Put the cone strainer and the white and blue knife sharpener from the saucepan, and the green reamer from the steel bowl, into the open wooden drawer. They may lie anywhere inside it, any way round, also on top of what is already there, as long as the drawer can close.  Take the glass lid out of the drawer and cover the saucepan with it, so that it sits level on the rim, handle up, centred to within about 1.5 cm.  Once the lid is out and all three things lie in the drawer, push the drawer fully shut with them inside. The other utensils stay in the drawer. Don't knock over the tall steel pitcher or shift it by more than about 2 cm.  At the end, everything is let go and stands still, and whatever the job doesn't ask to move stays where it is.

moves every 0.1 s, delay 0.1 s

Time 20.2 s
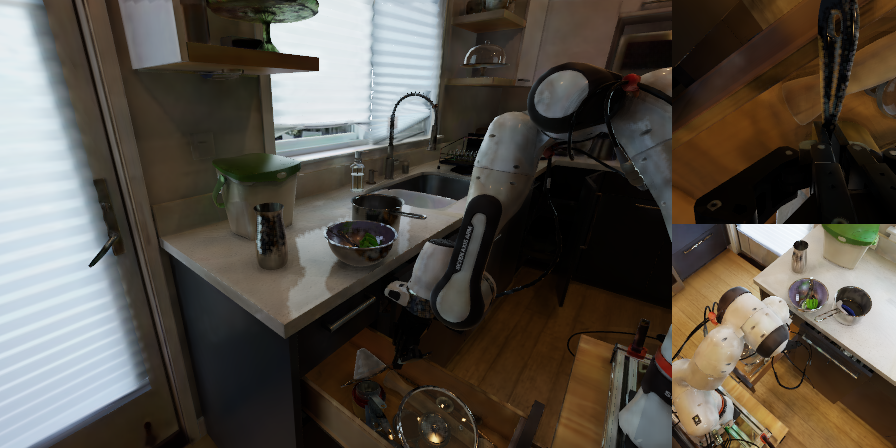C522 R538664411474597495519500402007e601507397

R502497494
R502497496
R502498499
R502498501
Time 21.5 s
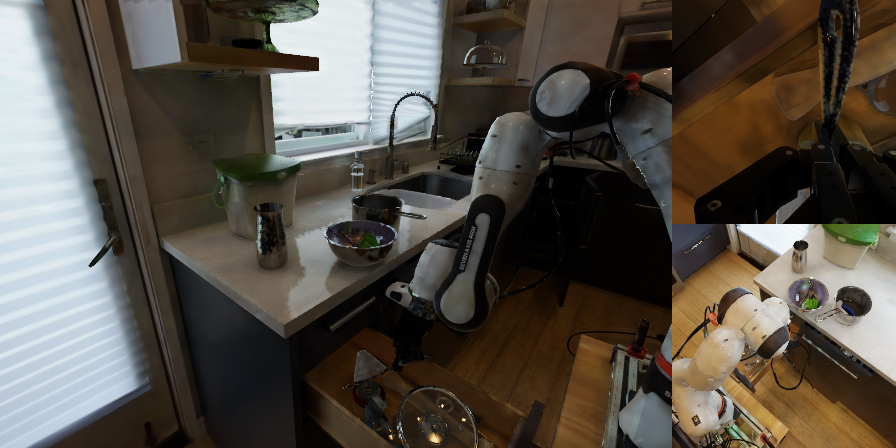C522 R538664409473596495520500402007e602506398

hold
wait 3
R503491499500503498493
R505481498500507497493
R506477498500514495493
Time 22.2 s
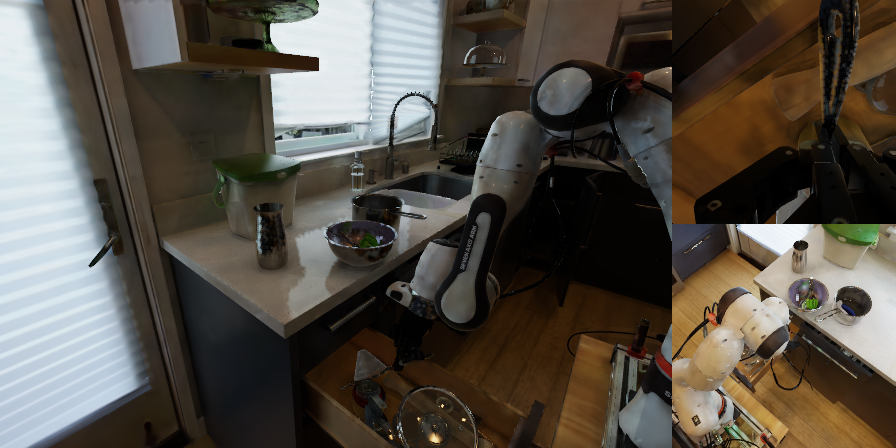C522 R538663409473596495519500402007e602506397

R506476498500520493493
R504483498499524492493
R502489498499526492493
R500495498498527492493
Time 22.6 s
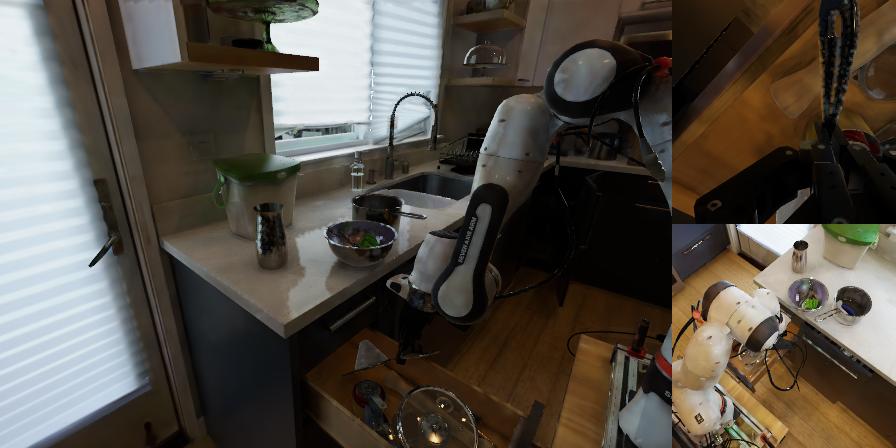C522 R540657409479598498499498400007e600499389

R500499500498527492493
R499502502498528493493
R496503504499528494493
R493505506499528494493
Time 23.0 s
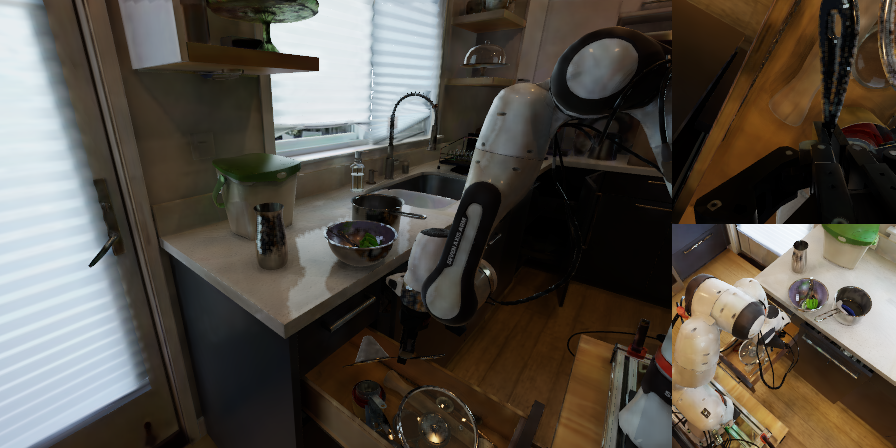C522 R540656408486599502472498404007e594496379

R492507506499528495493
R490509507499528495493
R489512508499528496493
R487517510501528497493
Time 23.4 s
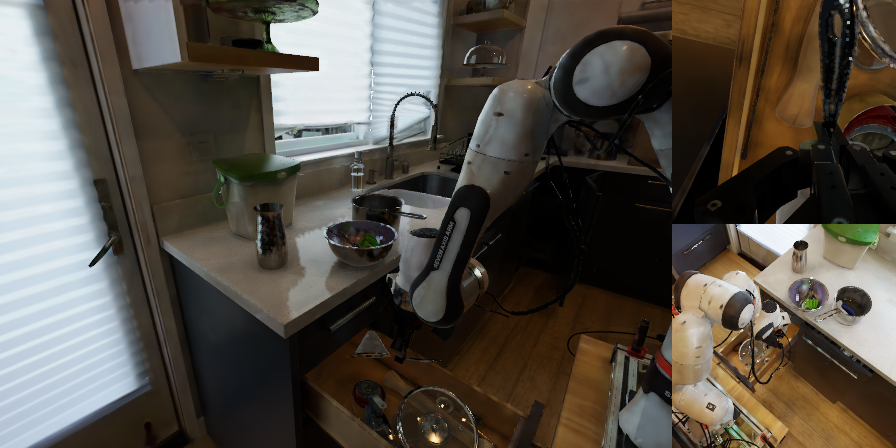C522 R539656409492600504446499416007e589496372

R484523512502529498493
R480531515504527500493e464533490
R476537518507526501493e459540490
R473540522510522503493
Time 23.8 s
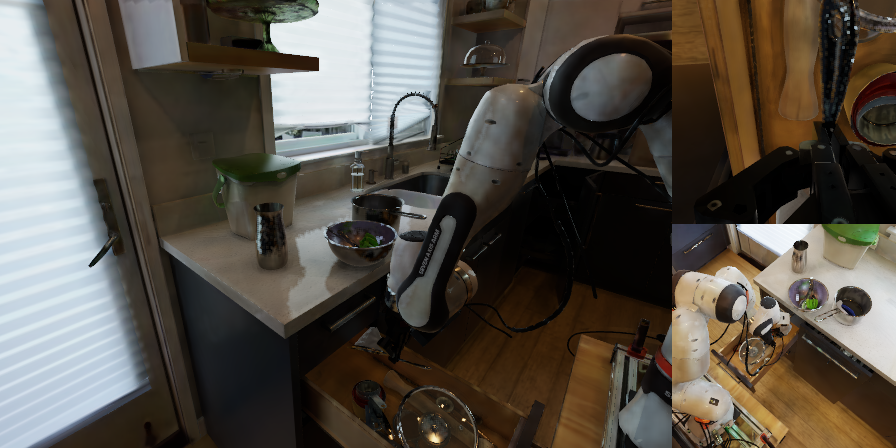C522 R535658410494600508424501435007e583500366

R474540524511517504493
R478536521510511503493
R482534519508507502493
R485531518507505502493
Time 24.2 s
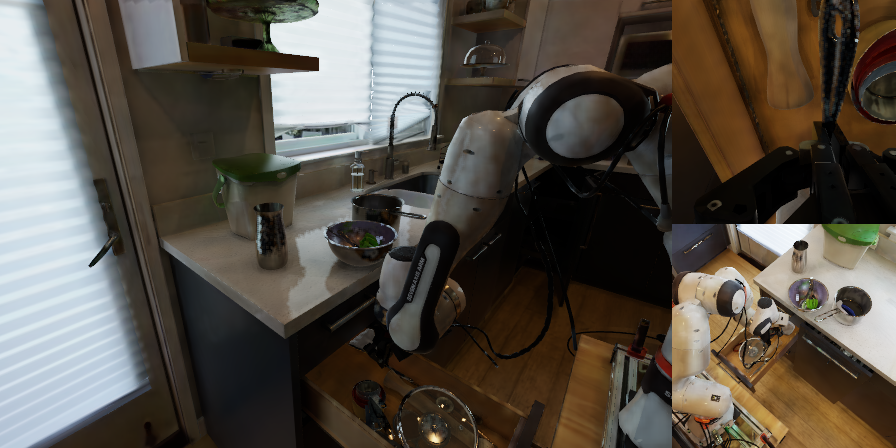C522 R529665414493598516414503449007e575508364

R487528516506504502493
R490525515505503501493
R492523513504502500493
R493522511504501500493
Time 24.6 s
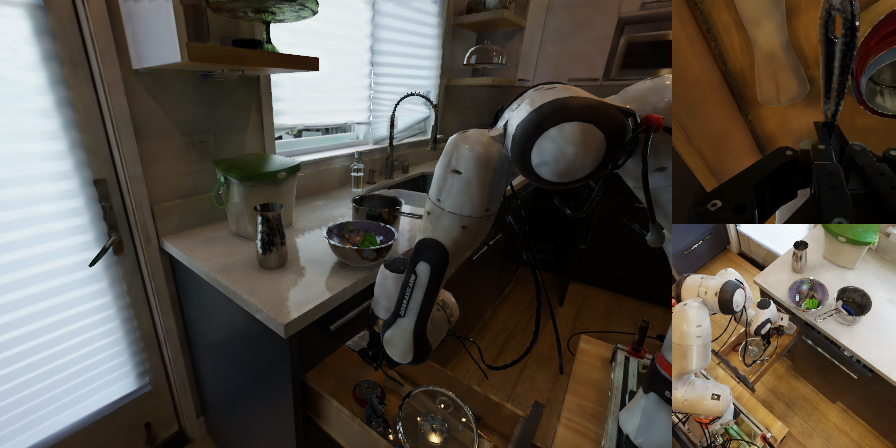C522 R526670416493598520412503452007e571513363

R494522510503501500493
R495523509
R496521509
R497518508
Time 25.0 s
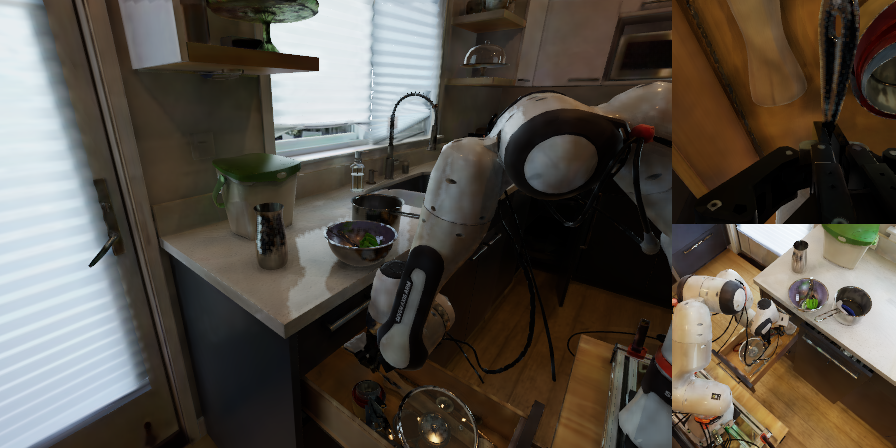C522 R525672417493598521412504453007e570516362

R497516508
R498515507502500501514
R499514507502500501512
R499514506502500500512
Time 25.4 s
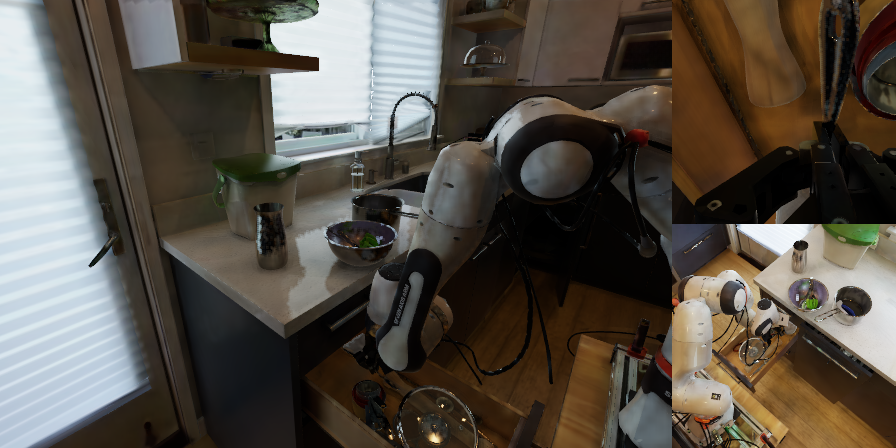C522 R524673417493597522412504453011e569518363

R500513505
R499510503
R499505502
hold
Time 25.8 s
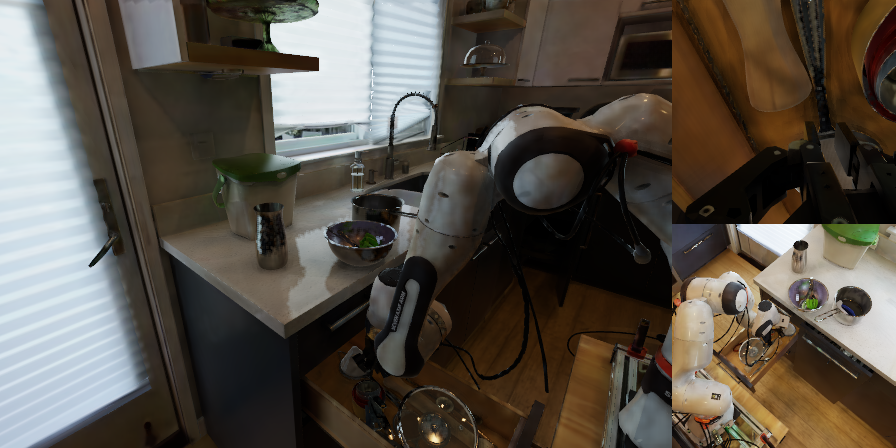C522 R524677419493597523411504454020e567521363

R499498499
R500497499
R501497499
R502497499
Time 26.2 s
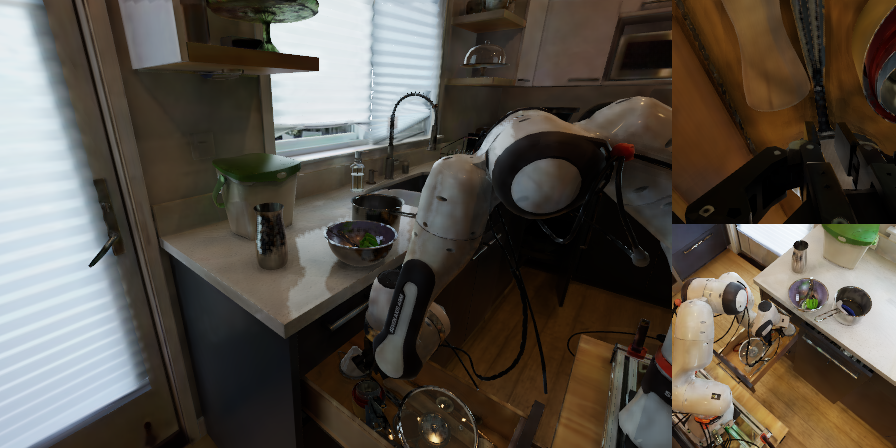C522 R524677419493597523412505453020e567522363

R502497499
R502497499
R502497499
R502497499
R502497499
R502497499
R502498499
R503498498
R503499498
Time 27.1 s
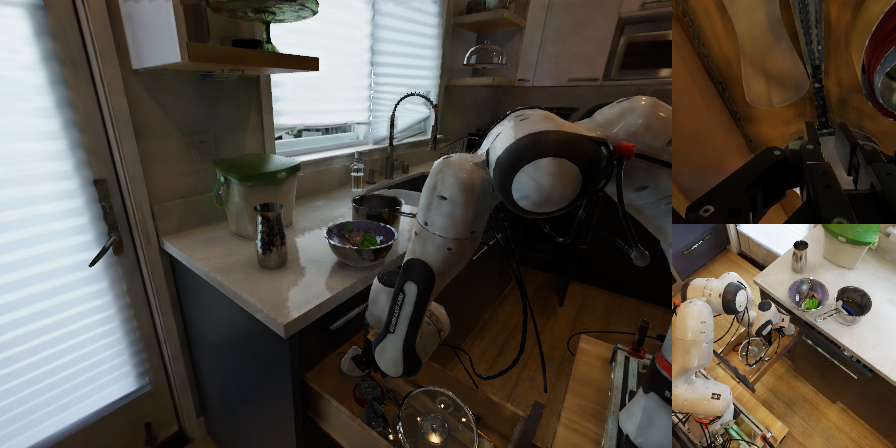C522 R523677419493597523412504453020e567521363

R502499498
hold
hold
hold
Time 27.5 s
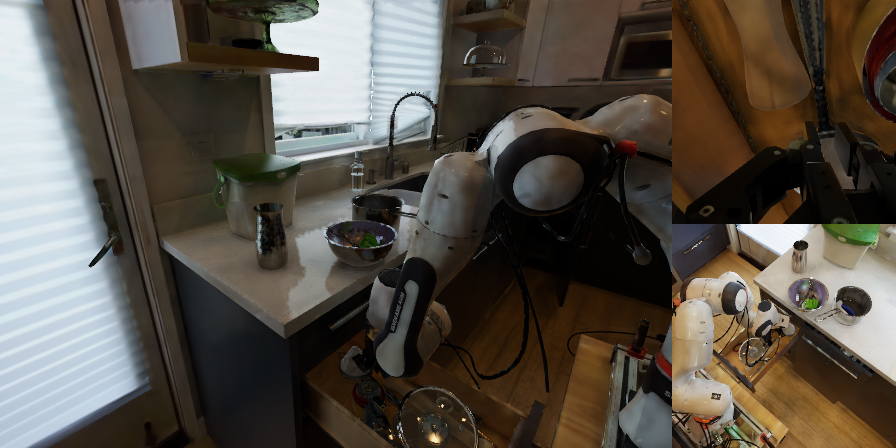C522 R524676419493597523412505453020e567520362

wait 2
R502491499
R503481497
R508464495500497501500
R512451494499495502500
R519437494498492503500
R524427496498489504500
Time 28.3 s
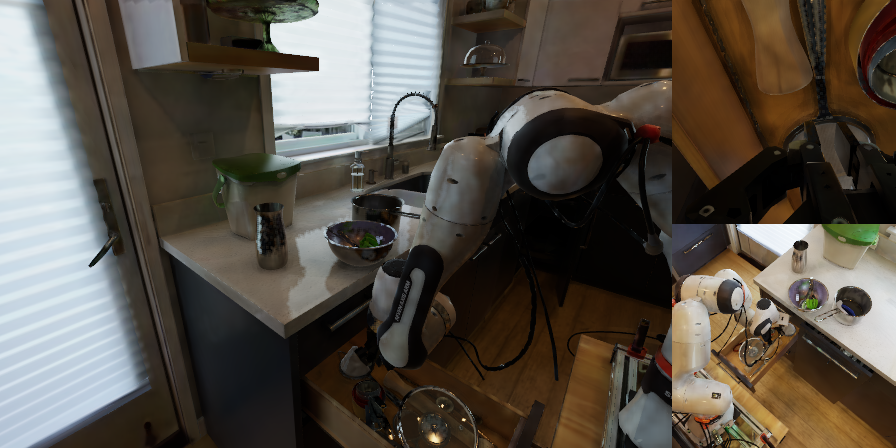C522 R525668418492597523413504451020e571513361

R528421498497487504500
R530418500497484504500
R530418502497482503500
R529418503497480503500
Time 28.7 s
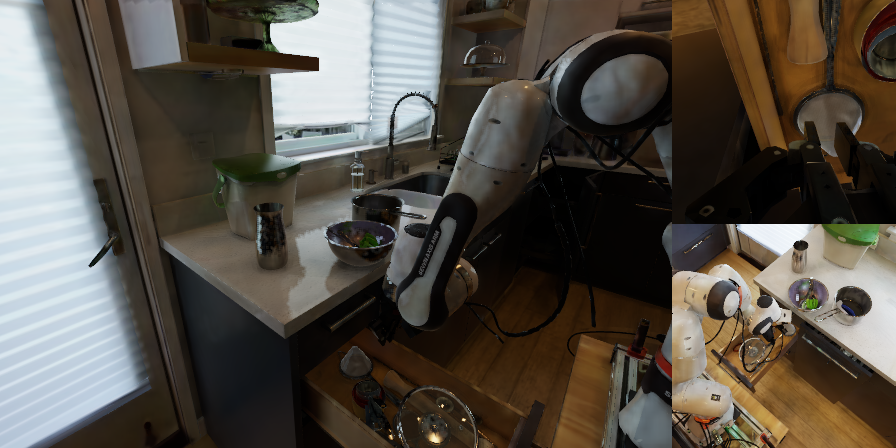C522 R532648419486597521419501441020e586496362

R527419506498478503500
R527420509499477503500
R525421514500475502500
R524421517501474502500
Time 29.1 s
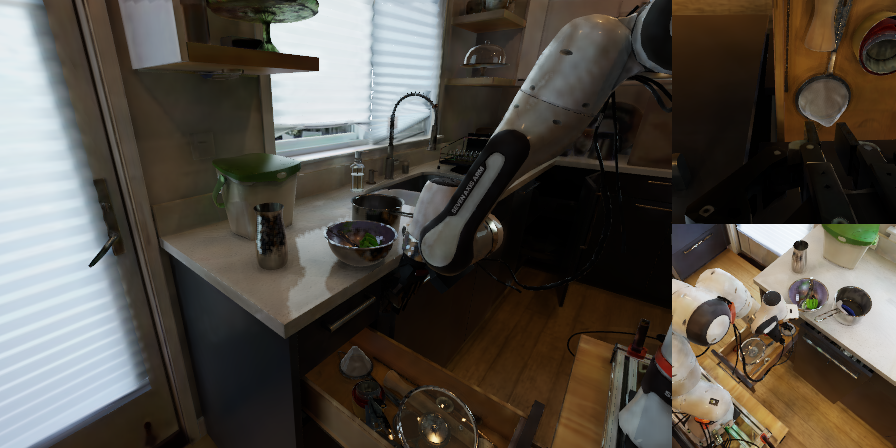C522 R540625422481597514433497426020e609481360

R520421521503474501500
R518422525504474500500
R514424532505473499500
R508425540506473498500
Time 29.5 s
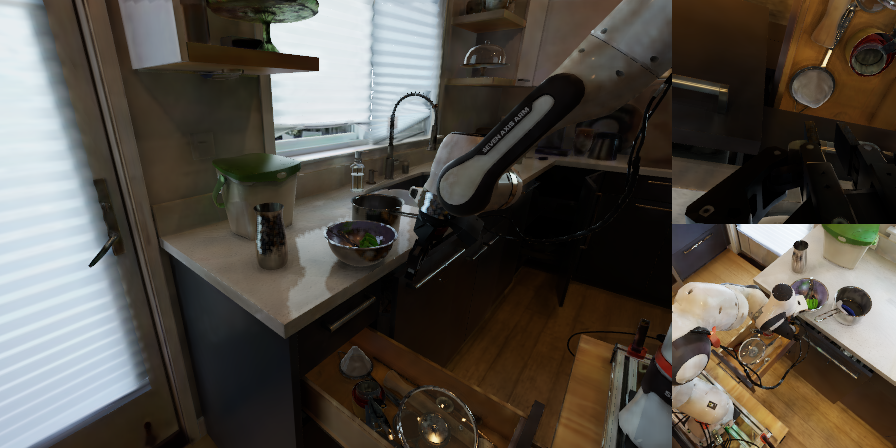C522 R546604426477597508454496411020e628475355

R499432552507473497500
R493439561508474496500
R488454565508477496500
R485468566508480496500
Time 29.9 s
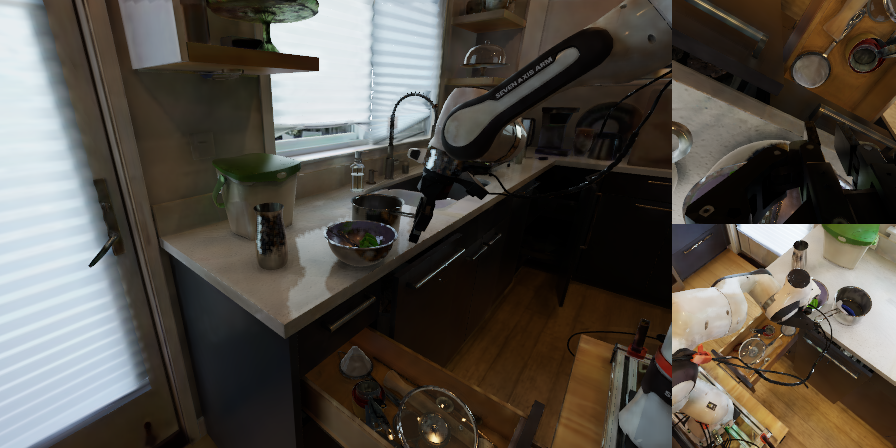C522 R547583435474597504480499402020e637474352

R483479565507482495500
R484490553506487495500
R482494554505488496500
R481494557505487497500
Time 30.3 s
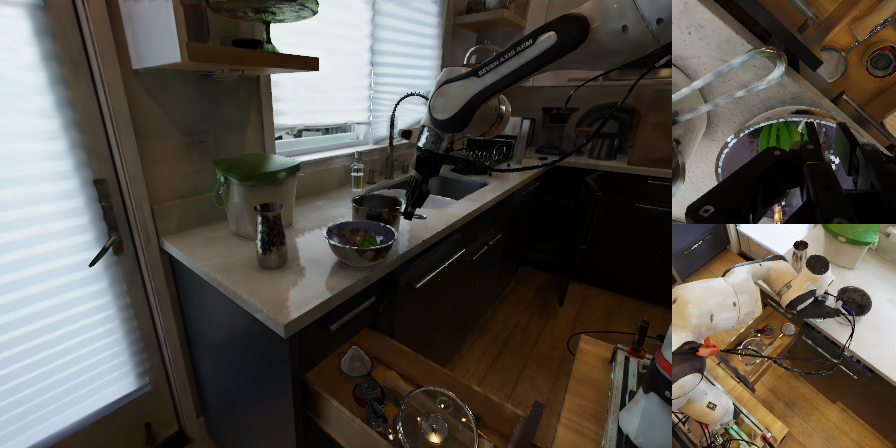C522 R545575448475597505498504400020e632474356

R481492563505486498500
R485494556504490498500
R485496558504490498500
R485498560504488498500
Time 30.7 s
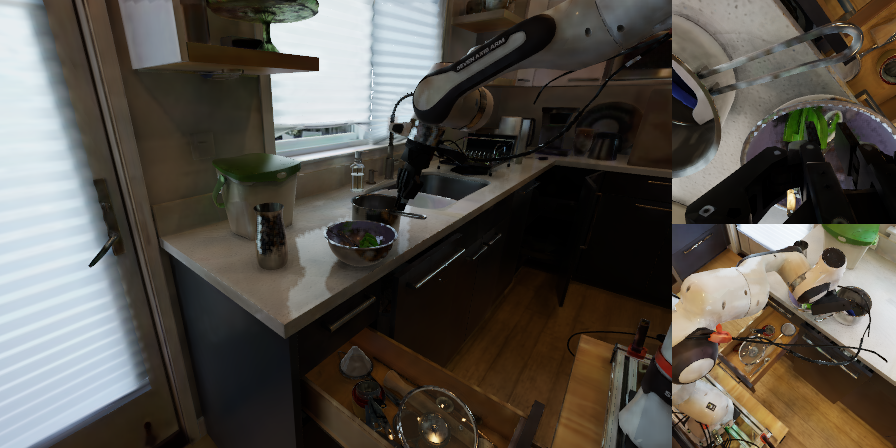C522 R542572458475597504511507401020e624477361

R484498565505486498500
R486499557504490498500
R486501559505490498500
R486503561505489498500
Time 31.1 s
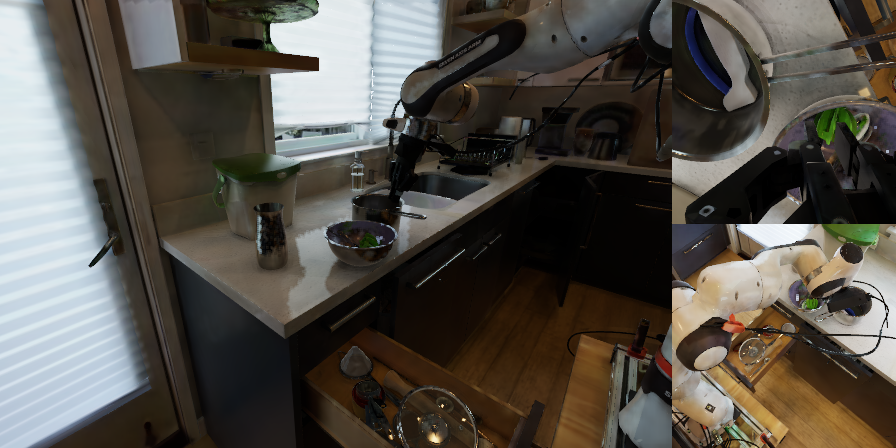C522 R540570470475597503523509403020e616480368

R486502565505487499500
R489504556504490499500
R489505558504490499500
R489506557504490499500
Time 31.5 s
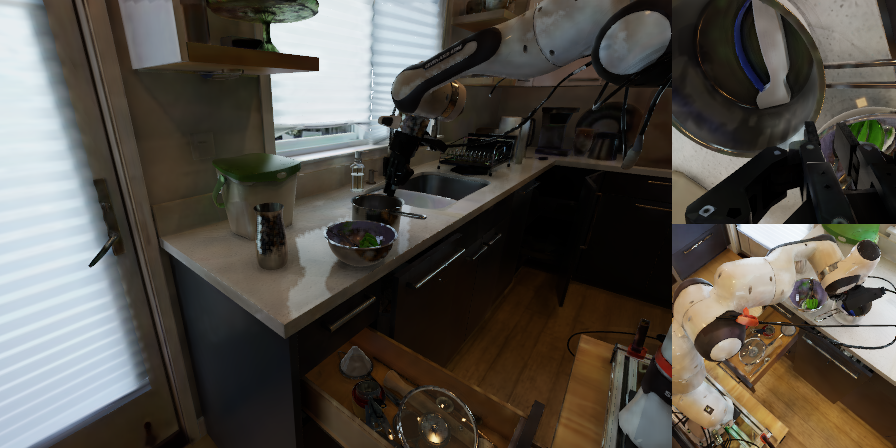C522 R538569481475597503535512407020e610485375

R488506557504489499500e481537546
R489507554503491499500e484537545
R491508545503494499500
R493508541503495499500
